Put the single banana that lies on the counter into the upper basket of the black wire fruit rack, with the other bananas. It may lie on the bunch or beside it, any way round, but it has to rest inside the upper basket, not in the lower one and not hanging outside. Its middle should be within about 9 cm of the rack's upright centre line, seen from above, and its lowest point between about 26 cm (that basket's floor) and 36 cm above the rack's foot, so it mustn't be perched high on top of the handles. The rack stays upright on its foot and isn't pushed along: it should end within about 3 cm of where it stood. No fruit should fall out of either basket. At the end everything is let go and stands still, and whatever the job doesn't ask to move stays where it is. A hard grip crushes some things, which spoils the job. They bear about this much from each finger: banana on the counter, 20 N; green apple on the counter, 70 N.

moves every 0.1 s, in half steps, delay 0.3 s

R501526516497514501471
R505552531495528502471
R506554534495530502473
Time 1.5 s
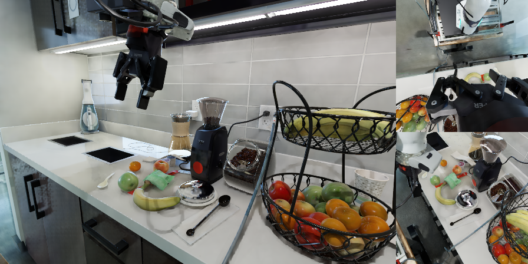C513 R462511353473596492426485566088e388430286

R507568541495536502484
R508572548493542501493
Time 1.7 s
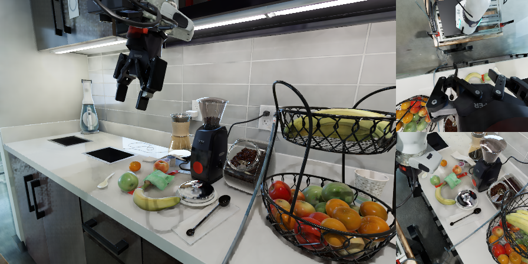C513 R462513354473596492430485569075e389430287

R507560541495536502500
R509566542493540501500
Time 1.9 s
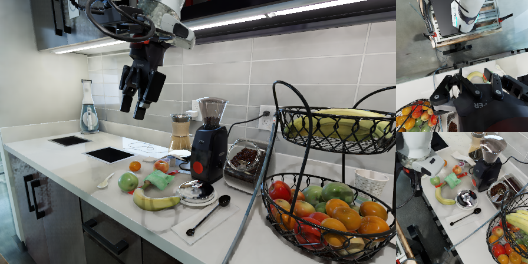C513 R463518357471595493435486575058e391429289

R510570544493544501500
R509560537496538500500
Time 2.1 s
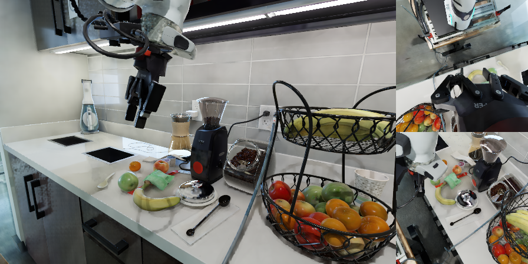C513 R463523360470595494443487581058e393428292

R508566539493540501500
R510570544493544501500
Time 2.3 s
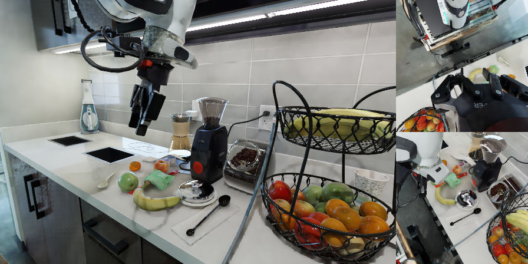C513 R464528363469595495451488586058e395427295

R509560537495538502500
R508568539495538502500
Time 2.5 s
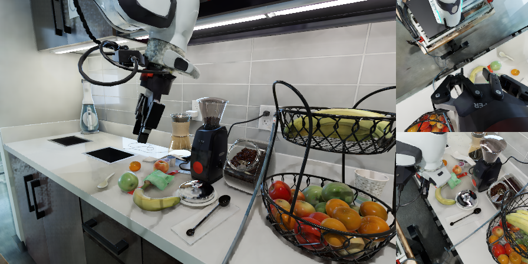C513 R464534366468595497461490592058e398426299

R510574540493542501500
R509564537495538502500
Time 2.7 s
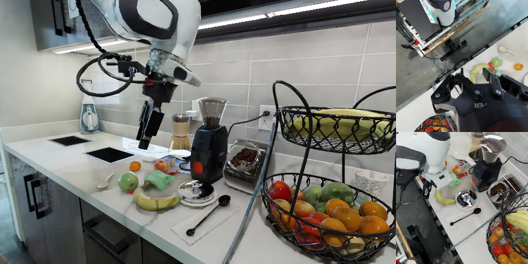C513 R464538368468595498468491594058e400426301

R509570537495536502500
R510576540494538504500
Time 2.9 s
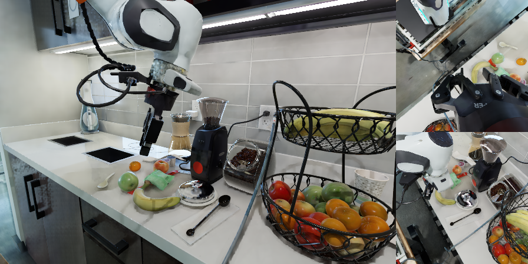C513 R465543371467595500477492597058e402426305

R509578542496538505500
R509584542496540505500
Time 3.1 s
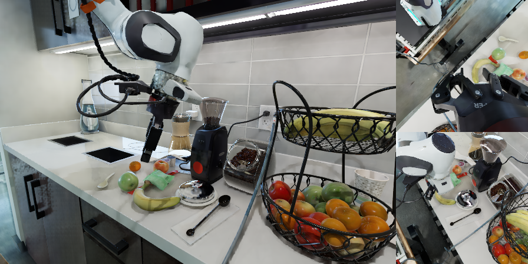C513 R465548374467594501486494599058e405426308

R509586542496540505500
R508580539494536504500
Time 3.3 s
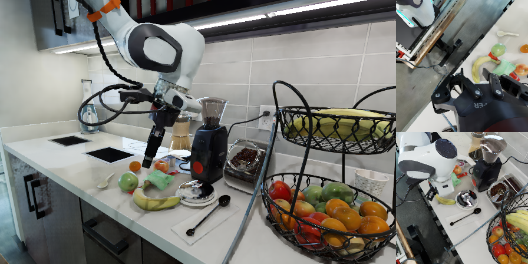C513 R466553376466594503495495600058e408426312

R505558531495528502500
R506548529496524503500
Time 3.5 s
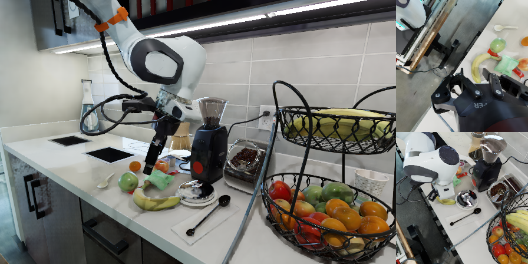C513 R466559379465594506505496600058e412427316

R506540529499522502500
R509534528499520502500
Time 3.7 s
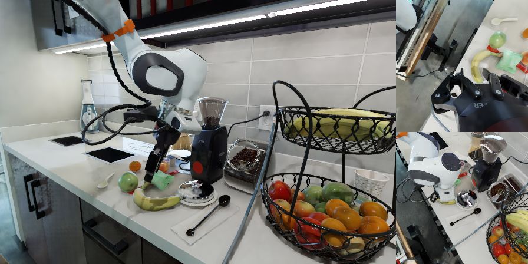C513 R466565380465593507512498599058e415428320

R510532527497518501500
R508526526497516501500
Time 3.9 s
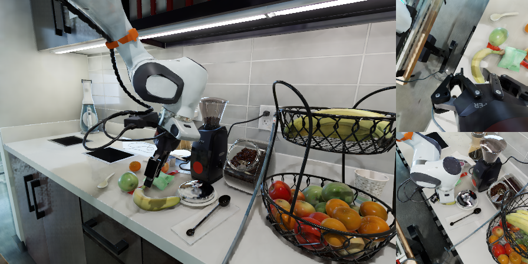C513 R466569382464593508518498598058e417429323

R508522526499514502500
R506520525500512500500
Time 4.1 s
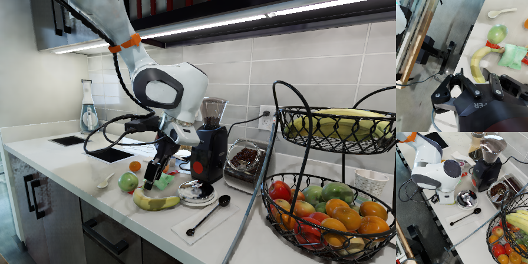C513 R467571382464593509521499598058e419430325

R507520523500512500500
R507518523500512500500
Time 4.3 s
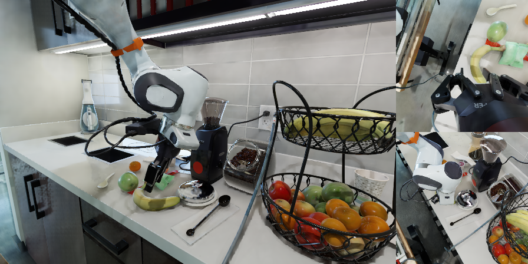C513 R467573383464593509524500597058e420430326

R506516520500510500500
R507510519500508500500
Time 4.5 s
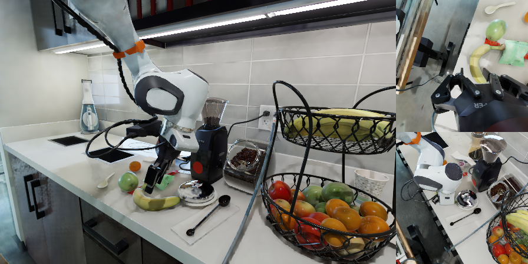C513 R467574384464593510526500597058e421431327

R506506516
R506502516
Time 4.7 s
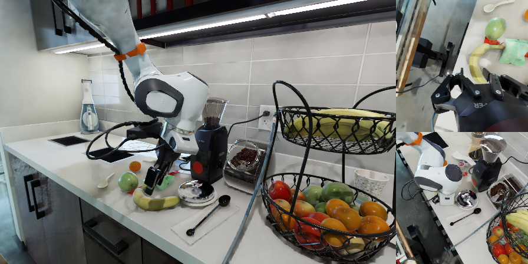C513 R467576384464593511528500596058e421431328

R506500516
R506498516
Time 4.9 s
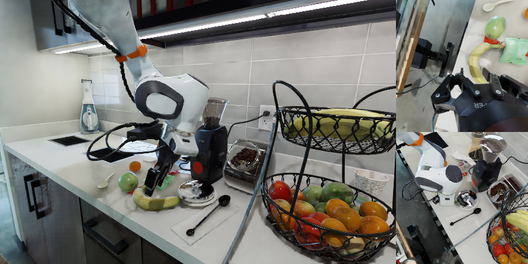C513 R467576385464593511528500596058e422431329

R504500515
R503500512
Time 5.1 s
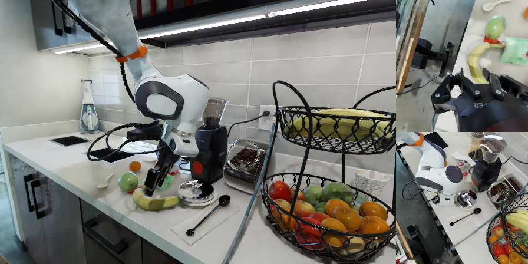C513 R467577385464593511528500596058e422432329

R501502507
R500502504
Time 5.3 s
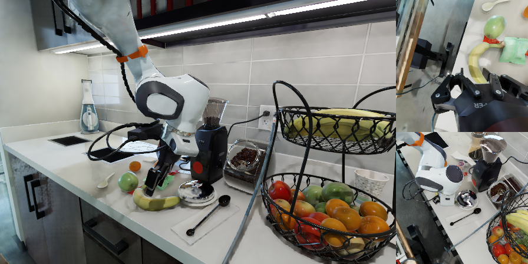C513 R467576386464593511529500596058e422432329

R502500501
hold
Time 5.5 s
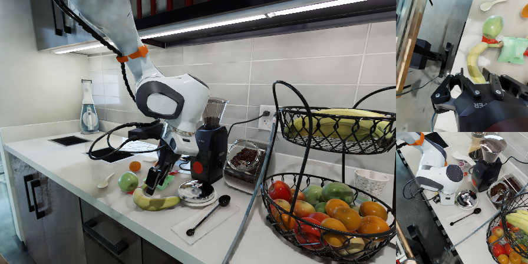C513 R468576386464593512530500595058e422432329

hold
hold
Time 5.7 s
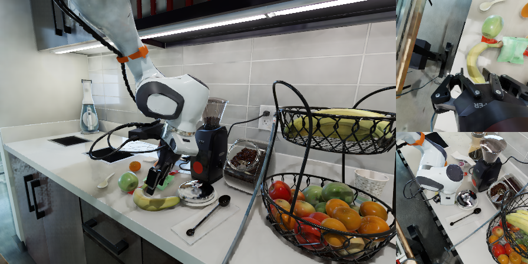C513 R468577387464593512530500595058e422432330

hold
R486524507500502500500
R474550514500504500500
R466562515
R462572511
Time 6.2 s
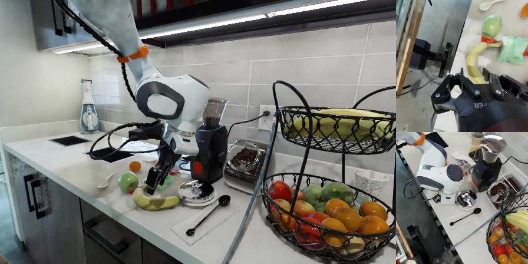C513 R468577387464593512531500595058e422432330

R465574508
R472564503
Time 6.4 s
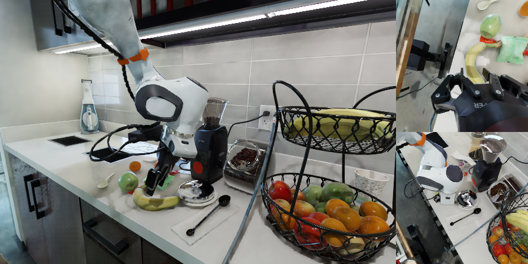C513 R465582389464593513533500594058e424434333

R478554499
R486534496
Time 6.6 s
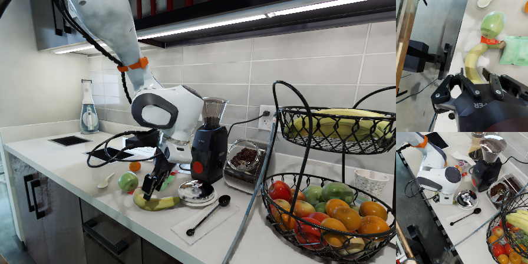C513 R463586390464593512534500594058e425435336

R493518497
R497504496503496499477
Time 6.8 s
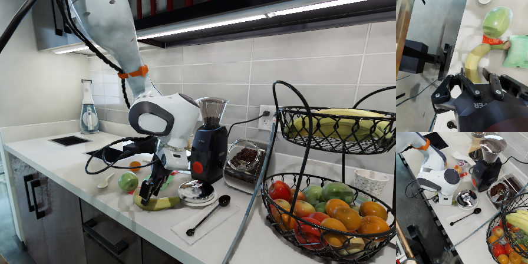C513 R461591391464593512534501594058e427437339

R499498497503498499477
R499498497503496499480
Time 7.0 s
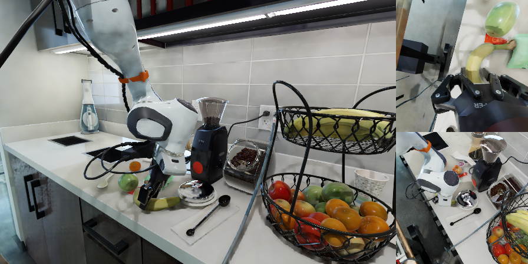C513 R460593391464593512534501594058e428438340

R499498497503496499490
R497498496
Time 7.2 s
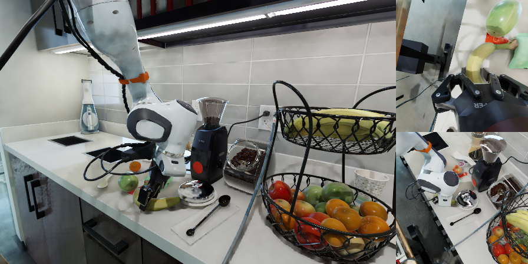C513 R460593391464593512534501594041e428438340

R497498496
R497498496
